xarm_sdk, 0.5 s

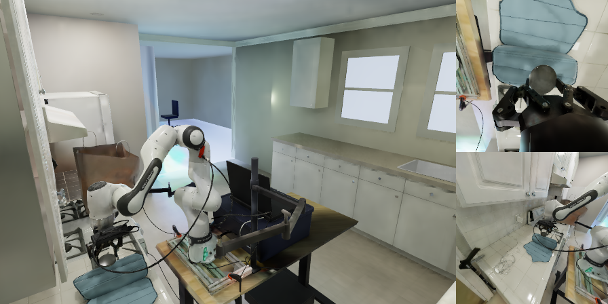R 452 -5 127, 1 -2 -100, 100 8 1, 71. Camera 604 1079 887, -57 -77 -28, -80 60 0
arm.set_servo_cartesian([451.8, -5.2, 127.3, 179.4, 1.5, 94.3])
arm.set_gripper_position(679)

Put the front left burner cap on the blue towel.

arm.set_servo_cartesian([434.2, 87.2, 126.1, 180.1, 0.0, 89.6])
arm.set_gripper_position(427)
